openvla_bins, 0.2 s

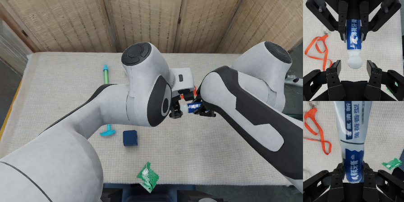R 172 21 654, -31 39 87, 5 92 -40, 30. L 99 16 631, 40 35 85, 4 91 -40, 52. Camera 846, 0 -40 -92

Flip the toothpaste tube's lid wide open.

128 128 128 128 128 128 0 118 122 112 128 128 128 157
